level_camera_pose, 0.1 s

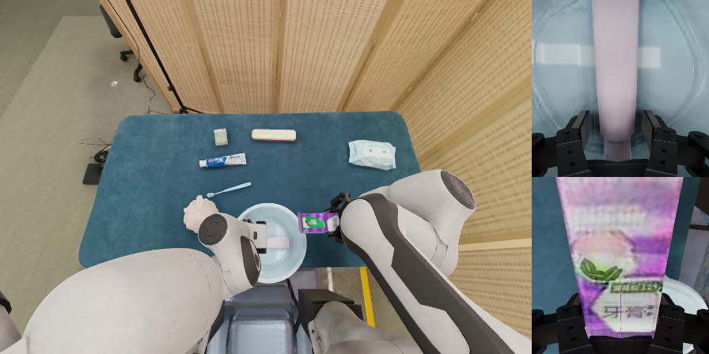R 188 610 109, -34 94 1, 1 1 -100, 50. L -48 772 70, 21 98 0, 1 0 -100, 46. Camera 803, 0 92 39, 100 0 0
R547652277466594501501501400050 L488693267521598500501500400046

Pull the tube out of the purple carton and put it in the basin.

R547652277466594500501501400010 L488692267
